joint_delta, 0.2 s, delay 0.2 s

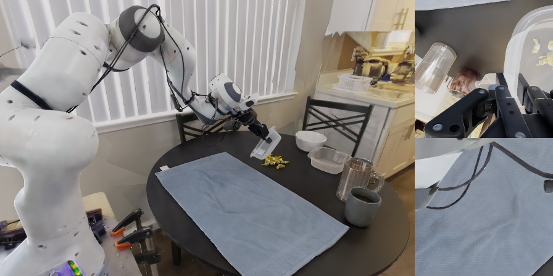R joints 41 49 -34 -92 -28 152 59, 776 108 175, 49 -45 -74, 32 89 -33, 17. Camera 51 -501 582, 51 76 -40, 83 -56 1

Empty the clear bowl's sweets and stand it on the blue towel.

R256325786292745525232484
